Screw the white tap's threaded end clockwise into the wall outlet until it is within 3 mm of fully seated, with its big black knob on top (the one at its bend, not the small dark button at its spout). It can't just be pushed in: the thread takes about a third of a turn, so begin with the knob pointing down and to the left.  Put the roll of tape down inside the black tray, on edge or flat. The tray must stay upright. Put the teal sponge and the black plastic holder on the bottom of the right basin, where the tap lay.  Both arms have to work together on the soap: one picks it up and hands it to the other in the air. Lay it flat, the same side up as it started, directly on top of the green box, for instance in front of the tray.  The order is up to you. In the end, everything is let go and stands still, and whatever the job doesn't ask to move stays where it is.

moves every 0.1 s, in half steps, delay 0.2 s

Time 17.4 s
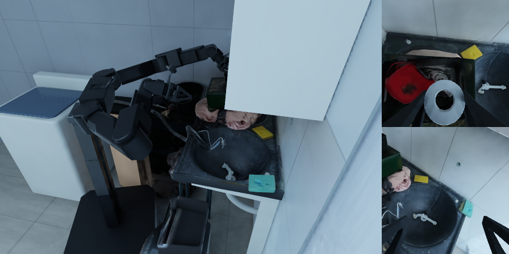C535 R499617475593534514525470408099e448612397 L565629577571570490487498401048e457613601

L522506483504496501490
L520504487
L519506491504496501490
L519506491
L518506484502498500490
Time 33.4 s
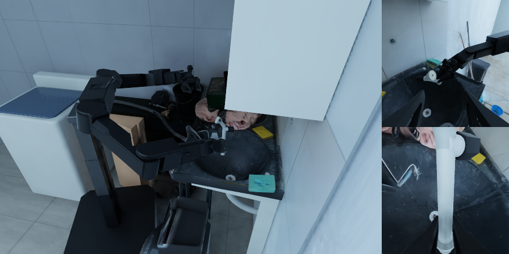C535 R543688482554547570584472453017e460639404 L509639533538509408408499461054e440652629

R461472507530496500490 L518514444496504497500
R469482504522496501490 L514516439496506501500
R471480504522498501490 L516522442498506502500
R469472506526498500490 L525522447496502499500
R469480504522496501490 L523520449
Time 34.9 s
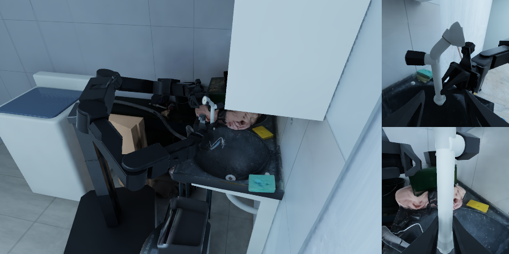C535 R528660488550495587586496450017e451643394 L519646501531500405405500469054e456658606

R489506494506500503490 L508508487
R486508498506498503490 L504508486
R490506497506500503490 L504508486500502498500
R492510497 L503506490
R493514495 L504506497
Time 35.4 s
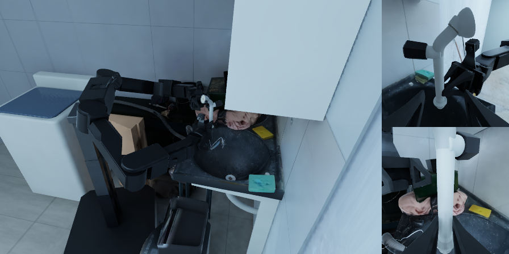C535 R527658489549491587587498451017e450643394 L520647498530499405405500470054e458658603

R495514493
R495516493
R495516493
R495516493
R497512496
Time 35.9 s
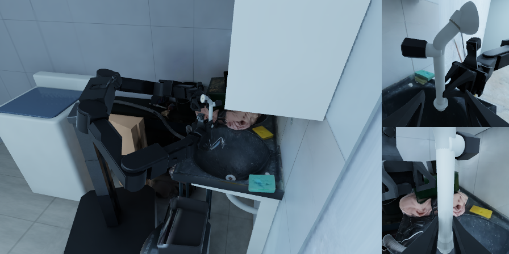C535 R526658489549491587587499450017e450643394 L520647498530500405405500470054e458658603

R498504498
hold
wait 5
L511500481498498500500
L519500464496496499500
L519502452494498501500
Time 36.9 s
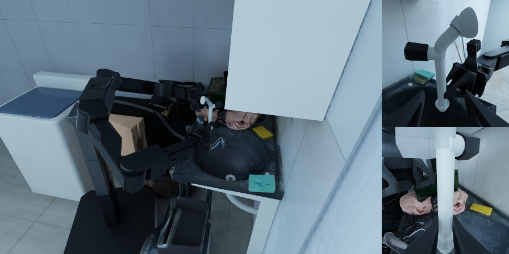C535 R526659488550491586587500450017e450644393 L521648498531499405405501469054e459658601

L512500457496500501500
L511502477
L510500483
L507496481
L503494474
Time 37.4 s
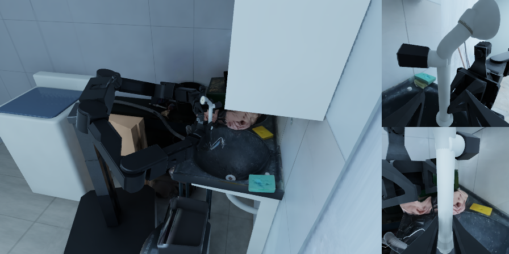C535 R526659488550491586587500450017e450644393 L525649490533497406405499467054e461659595

L503490476498500498500
L505490480
L505492480
L505492480
L502490484500500500460
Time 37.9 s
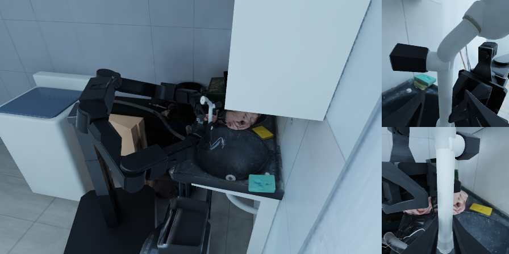C535 R526659488550491586587500450017e450644393 L526649487533497406406499467054e462659592

L499490490498500500460
L497490494498500498461
L501490496500500500482
L501492496500500500483
L501490496498500498483
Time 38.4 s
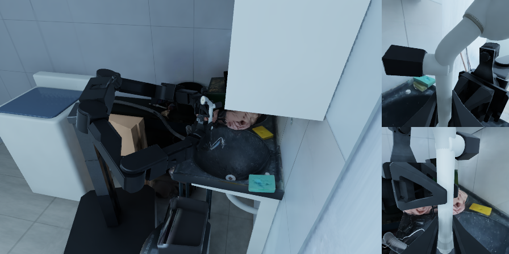C535 R526659488550491586586500450017e450644393 L526649485533496406406499467018e463658590

L501492496498500498483
L501492496
L500494498
L498496498
R500504502 L498496498
R500504502
R500504502
R499504504
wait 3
R500502500500500500533
R500500500500500500533
R500502500500500500528
R500502500500500500508 L501504504
L501504504
L501504504
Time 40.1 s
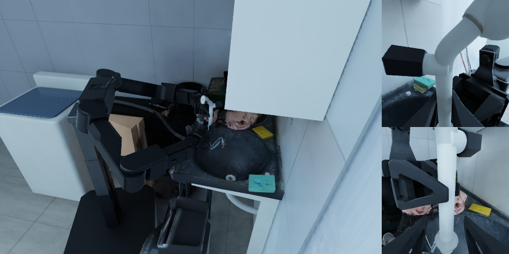C535 R526659488550491586586500450049e448643392 L526648484533496406406499467018e463658590

L501504504
R485502474 L501504504
R471504448 L501504504
R468506437 L501504504
R472502442496508501500 L508504503506500487490
R465498457496508503500 L514504502512500471490
R467490473495514505500 L524502503513498465490
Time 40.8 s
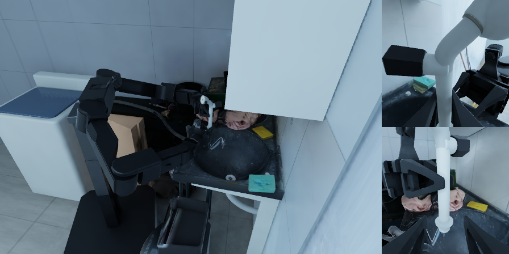C535 R520659477552491585585500448049e441641387 L526648484532496405406508468018e464656590

R480486481495522507500 L522496501513498463490
R474478500497516508500 L519498496512500467490
R473474504497516506500 L515498492512502467490
R478468499496520503500 L517498490513500465490
R476464499496518503500 L516498488513500465490
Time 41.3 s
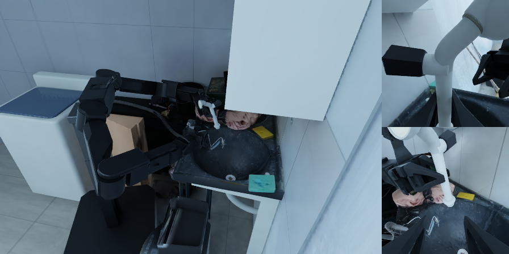C535 R517660472569501572572503431049e434638383 L531649486531496405414542470018e465650588

R476456501496518501500 L516498488513500465490
R480450497496520501500 L515498490513502463490
R478452501498518502500 L515496490511502465490
R480454501498518502500 L517498490513500465490
R480456501496518501500 L515500490513500463490
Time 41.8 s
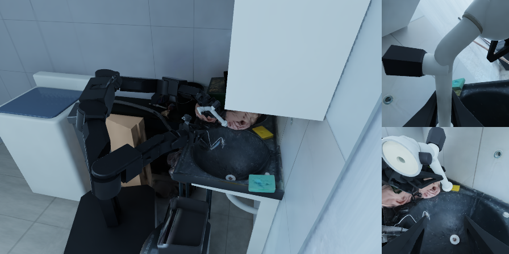C535 R515656470581510558557504418049e431637381 L534649485529496404431569476018e466645586

R481454504496516501500 L514498488513500465490
R481454508496516501500 L513498490513500465490
R480454511498516500500 L513496490513502463490
R479456517498514500500 L515496490513502463490
R482458516496514499500 L517498490513500463490
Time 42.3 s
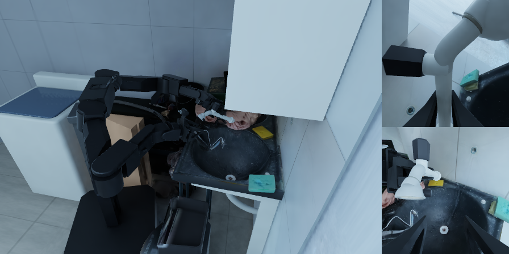C535 R512652465591520537538503407049e434635383 L538650485527497404459590486018e467641582

R489460525496510497500 L515498490513500465490
R494474531498506500500 L515500490513500465490
R505486541 L517498490513500463490
R512490544 L515498490513500463490
R517492541 L511496491507500479490
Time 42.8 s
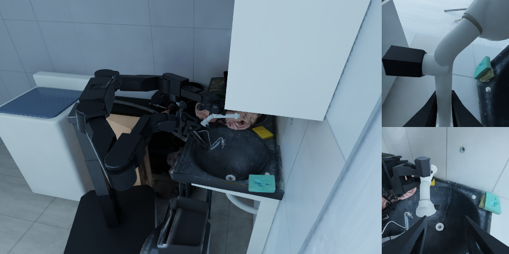C535 R511648469594523526527501404049e443634388 L542650484526499404491600496018e468638578

R520492531 L505496495
R521490523 L501494494
R515488512 L499494494
R513488510 L499494494
R513486510 L499494494
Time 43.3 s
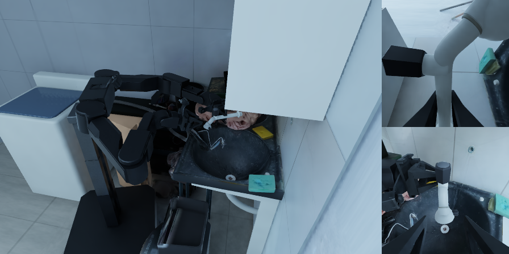C535 R513649477593524528529501404049e451634394 L544650484527500404500600500018e469637575

R514488514 L499496494
R514488516 L499496494
R514488514
R515486512
R511486508
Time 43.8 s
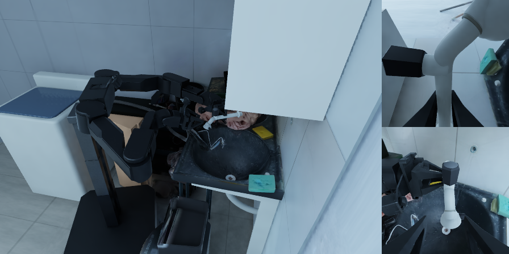C535 R515650479593524528528501404049e454635397 L543650483526500404501600500018e469637575

R508484501
R506486499
R506484499
R506484499
R506484499
R504490501
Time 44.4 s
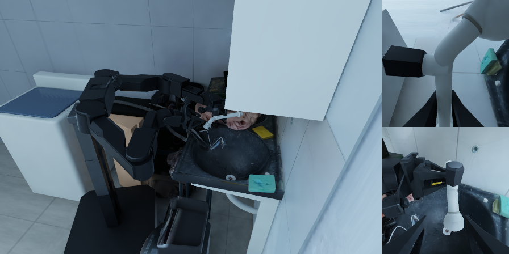C535 R516649480593523528528501404049e455635398 L543650483526499404501600500018e469637575

R502496500
hold
hold
hold
hold
hold
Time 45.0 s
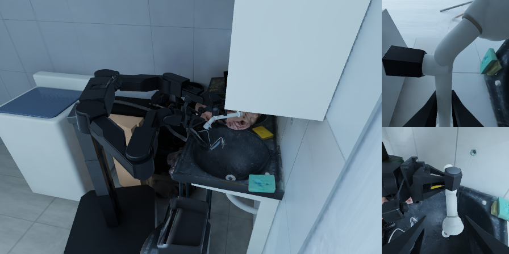C535 R517648480594522527528500404049e455634398 L543650483526499404501600500018e469637575

R523504497496500499500
R543508492494498497500
R536508489
R534510488
R530514502
R532516502
R517514506
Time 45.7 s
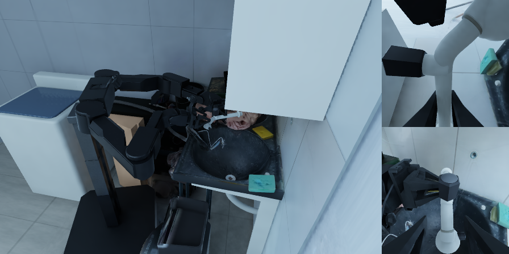C535 R525648480594521527528497404049e456634399 L543650483526499404501600500018e469637575

R514514504
R514516504
R516518504
R513518506
R513520506
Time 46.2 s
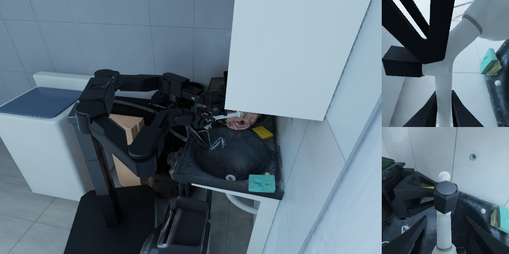C535 R529648481594520527528497404049e458634401 L543650483526499404501600500018e469637575

R513520506
R510520503
R504520503501500504460
R500518502501498504460
R497516504501498504465
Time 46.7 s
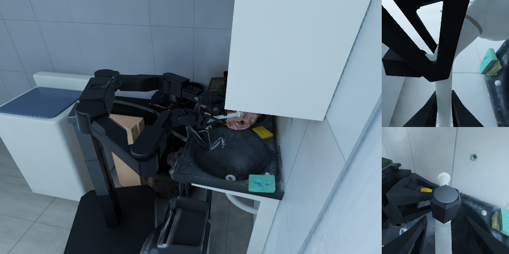C535 R532649481594520526527497404035e459634402 L543650483526499404501600500018e469637575

R498514498501500504480
R498514498501500504480
R500512498500500502480
R500510498
R500510498
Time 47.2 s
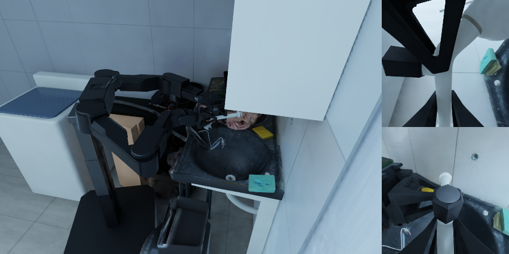C535 R532650482594520527528497404020e459635402 L543650483526500404501600500018e469637575

R500508498
R500508498
R500506500
R500506500
R500506500
R500506500
R498506500
R498506498 L500498500500500500533
R500506500 L500498502500500500533
L500500500500500500527
R500488500 L502502502500500500507
R500484500 L502504502
R500484500
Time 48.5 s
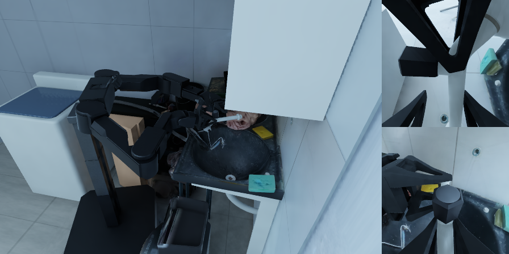C535 R532653482594522527528498404020e459636402 L543649483526500403501600500049e468636577

R500488502
R500490502 L492504529
R500490502 L484504558
R500490500 L479504582502498502500
R500492500 L493506568
R508492501488502498490 L486502559503496508500
R514492500476504499490 L474500557502496516500
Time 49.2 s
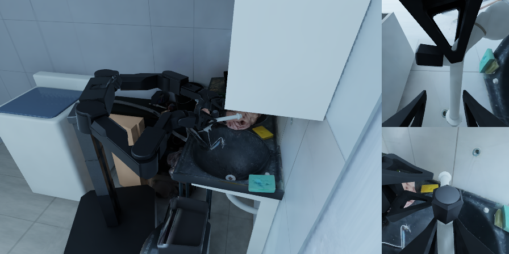C535 R532652482594522527529498404020e459635403 L541648494527499404501600499049e466636585

R518492502476504497490 L471496563502498512500
R522498503474504497490 L479494578502492518500
R524504501468504498490 L474490573500490528500
R520500501476504499490 L468488554502496518500
R520496501476504497490 L472482557500494518500
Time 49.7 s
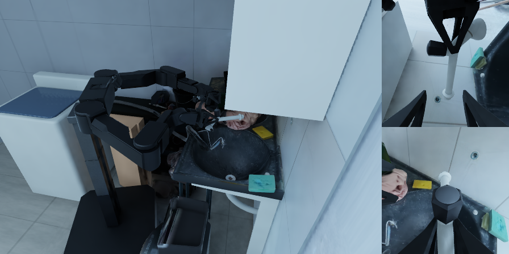C535 R535652481594527519526475407020e462627407 L535648506531504405481598498049e461633600

R522498501468504498490 L469486564500492528500
R520498503474502499490 L474490561502492518500
R520494505474502495490 L479484566502490516500
R522500499468504498490 L467488564500492526500
R520500503476502499490 L474488557502494518500
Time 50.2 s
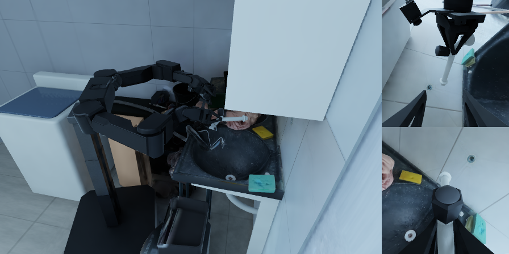C535 R539651481595528510522455414020e465617413 L529644517534510407461592496049e454628613

R522490503476502495490 L479484566502492518500
R522496499468504498490 L473488567500490528500
R520498503474504499490 L476488561502490518500
R522492505474502495490e511490526 L479486568502490516500
R524498499468504496490e511496524 L469490566500492528500
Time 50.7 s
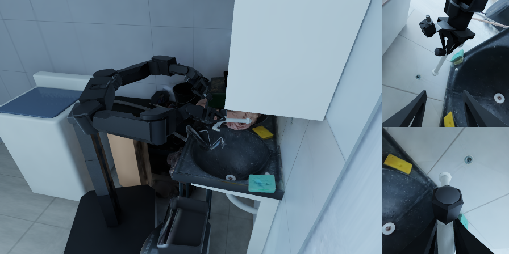C535 R543650482596529500520433428020e467610421 L522639531537518409442581492049e445623623

R521504497478506499490 L478490560502492518500
R520504501476504499490 L483488568504488517500
R522494503468502498490 L473496569502490529500
R522488503474502497490e509506511 L478492562502492518500
R522490501474504495490e509518505 L483494568503488521500
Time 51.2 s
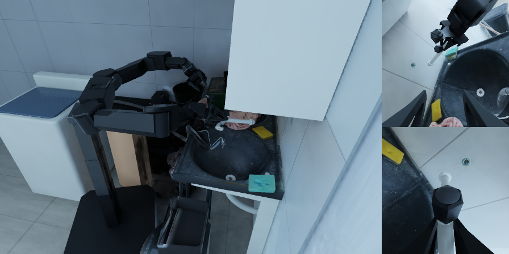C535 R547650481596526490517417447020e469608426 L515635543537526411426566488049e436619630

R525502497476506499490 L472500573502488531500
R519520492478506501490 L485496569504488519500
R518512504474502499490e512516516 L486494575502486518500
R522506505468502500490e512518514 L478496576502488529500
R520508499482506502490 L484496571503488521500
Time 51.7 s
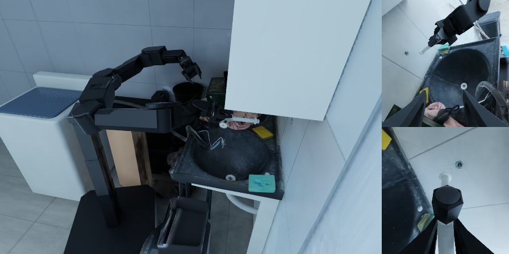C535 R551648481596520481513406468020e471607430 L508632554534534412414548485049e428614635

R520510503480504499490 L490490575501484520500
R521510507470502500490e513516520 L478496576500486530500
R518510502474504500490e513524510 L486498573504488519500
R521510497478506499490 L501502551501490506500
R524512501468506500490 L502512527501494504500
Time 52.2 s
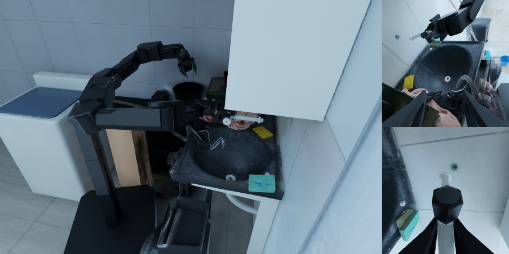C535 R555647481596515475512402487020e472608434 L503628566533540415408532479049e422610637

R527510506462506499490 L500512516
R527502506460504497490e515518526 L500510514
R529494498460506497490e512522516 L500510514
R529500494468508498490 L500510514
R528514500462506499490 L500508514
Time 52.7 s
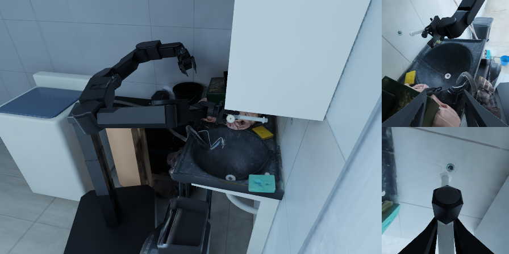C535 R561646481594502467510403522020e475609441 L503629568534541415407531478049e421609638

R525516507460506501490 L500506512
R526508503464506499490e513528522 L501504506
R529504496468506498490e513536508 L499504504
R532516490490506501490
R532518488494504501490
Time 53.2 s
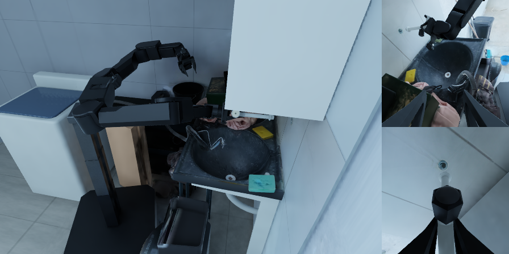C535 R566645482593490465509414549020e477611446 L503629569534542416408531477049e420609638

R531512498
R530512500e510536503
R519516496e509538491
R515526490507502505490
R519516491
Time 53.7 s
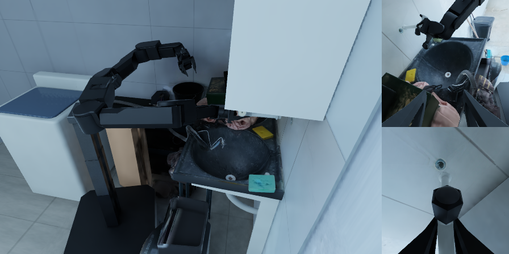C535 R573646481593489465510415552020e478615447 L503629569535541416408531477049e420609638

R522508487
R513512490
R510516499
R513518506
R516516504e507524509
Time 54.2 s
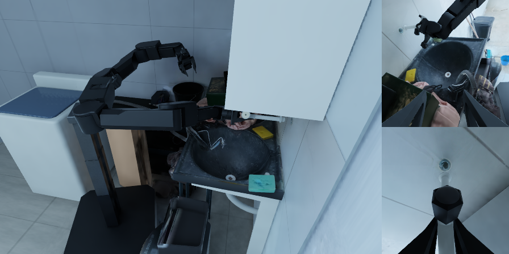C535 R577645478593490464511415551020e479617447 L503629569535541416408531477049e420609638

R516514502e507524507
R508520499
R504516501
R501516504
R501516504
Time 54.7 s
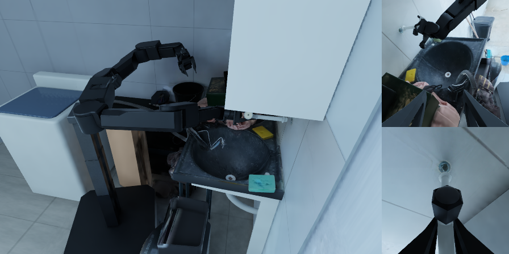C535 R579645478593489464510415551020e479619448 L503629569535541416408531477049e420609638

R501516506
R501516506
R499514504
R499506504
hold
hold
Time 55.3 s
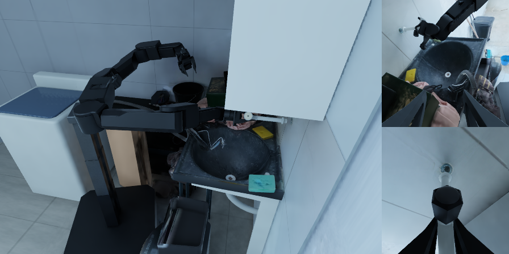C535 R579647478593490464511415551020e480620449 L503629569535541416408531477049e420609638

hold
R506500501
R512502504498502500490
R512500504
R512502504
R514502500
R512502498500504498490
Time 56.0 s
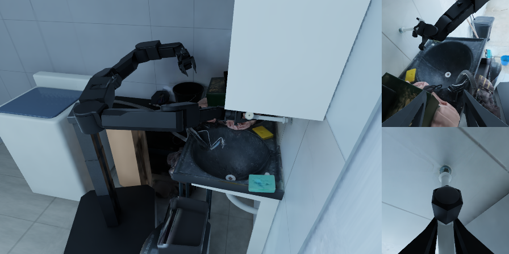C535 R581647480593490464511415552020e480621451 L503629569535541416408531477049e420609638

R510502499
R510502501
R510500497
R509498495
R507500495
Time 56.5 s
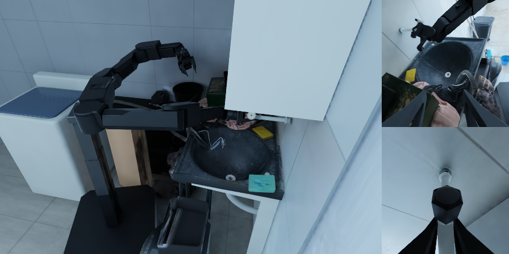C535 R584647479592490463511415552020e481622455 L503629569535541416408531477049e420609638

R506500497
R506502499
R508500499
R508500499
R506500497
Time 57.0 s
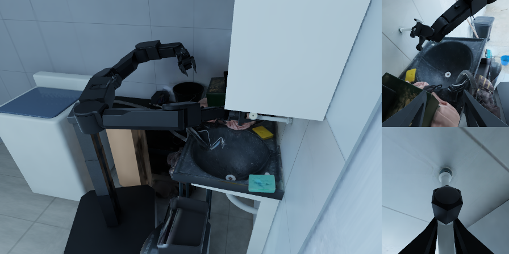C535 R586647479592490462512415552020e481623456 L503629569535541416408531477049e420609638

R506504497
R508502497
R508502497
R506502497
R506504497
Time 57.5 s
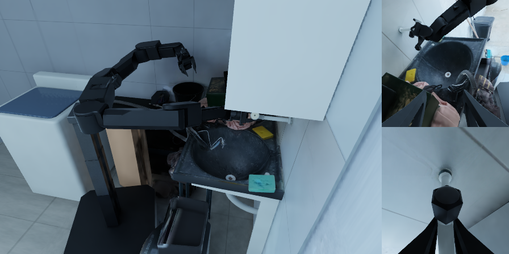C535 R588647479592490462512415551020e481623458 L503629569535541416408531477049e420609638

R506504497
R506504497
R500500500
R500500500
hold
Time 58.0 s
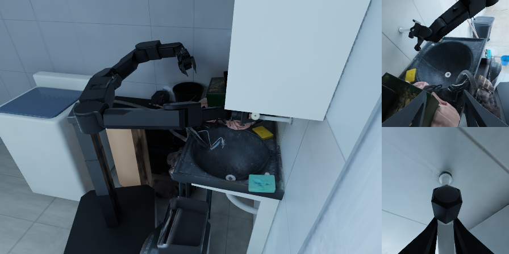C535 R589648479592490462512415551020e482624459 L503629569535541416408531477049e420609638

hold
R499498496517500496490
R499496492533500492490
R499494490542500491490
R499496494540498491490
R499496494540500491490
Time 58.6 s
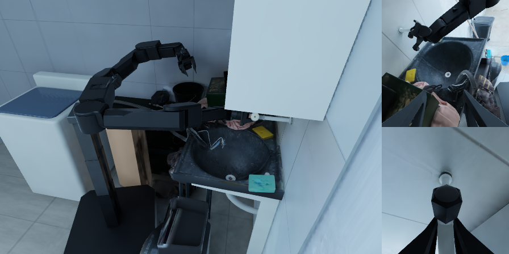C535 R589648479592493461507406533020e482626458 L503629569535541416408531477049e420609638

R499496494542500491490
R499498494542500491490
R499498492540500491490
R501498490539500493490
R501500490541500493490
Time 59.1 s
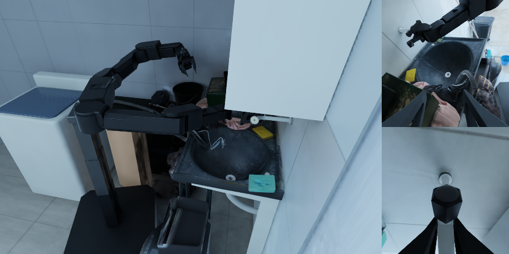C535 R589647480592500460499400498020e482630455 L503629569535541416408531477049e420609638

R501500490542500491490
R501502492540500491490
R501502492539500493490
R501504494539500493490
R499504496537500495490
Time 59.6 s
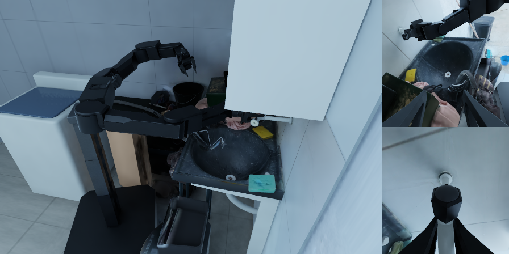C535 R589647479592506461492406467020e482634453 L503629569535541416408531477049e420609638

R499506494533500494490
R499506496531500494490
R499506496531500496490
R499504496531500496490
R499506496529500496490
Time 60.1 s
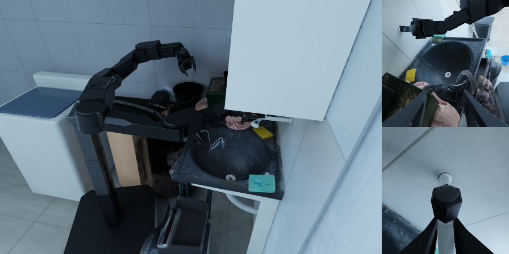C535 R589647479593511464487420441020e482638452 L503629569535541416408531477050e420609638

R498508498527500496490
R498508498527500496490
R498508498527500498490
R499508496527500498490
R499508496527500496490
